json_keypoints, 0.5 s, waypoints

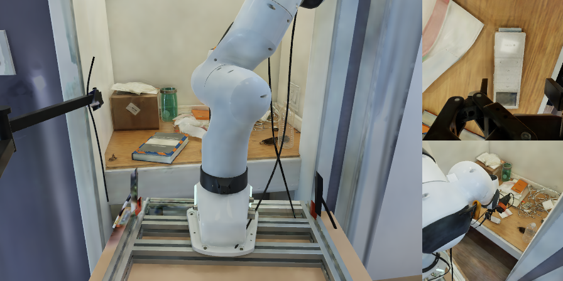R 470 15 63, 1 -1 -100, -93 -36 0, 73. Camera -694 19 506, 93 2 -36, 2 -100 0
{"arm": {"points": [469.5, 16.0, 183.3, 513.5, 31.7, 63.4, 426.8, -1.8, 63.2]}}

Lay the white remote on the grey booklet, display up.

{"arm": {"points": [476.4, 18.2, 134.1, 519.8, 34.7, 14.1, 432.8, 2.1, 14.1]}}
